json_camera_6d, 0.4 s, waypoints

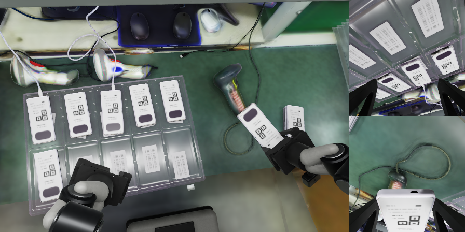R 278 74 688, -22 -20 96, -77 64 -4, 62. L -172 134 599, -17 -14 97, -91 -35 -21, 75. Camera 772, 15 -25 -96
{"right": {"position": [0.278, 0.074, 0.688], "rotation": [0.601, 0.746, 0.289, -0.769, 0.637, -0.044], "gripper": 0.062}, "left": {"position": [-0.172, 0.134, 0.599], "rotation": [-0.376, 0.924, 0.071, -0.911, -0.354, -0.212], "gripper": 0.075}}

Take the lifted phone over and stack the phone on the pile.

{"right": {"position": [0.340, 0.073, 0.712], "rotation": [0.229, 0.963, 0.140, -0.963, 0.246, -0.112], "gripper": 0.021}, "left": {"position": [-0.266, 0.151, 0.612], "rotation": [0.057, 0.997, 0.047, -0.977, 0.065, -0.205], "gripper": 0.076}}
